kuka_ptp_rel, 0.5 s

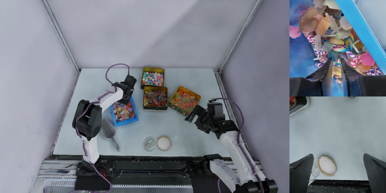R joints 7 50 40 -42 -7 38, 222 -239 135, 59 19 -79, -34 -83 -45, 84. L joints -26 110 83 -43 -20 -1, 390 180 84, 45 15 -88, -29 -91 -30, 13. Camera -159 30 951, 56 0 -83, 0 -100 0

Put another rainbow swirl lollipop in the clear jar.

L: PTP_REL {A1 -0.16, A2 0.06, A3 0.05, A4 -0.03, A5 -0.60, A6 -0.43}
L: GRIP(0.0)
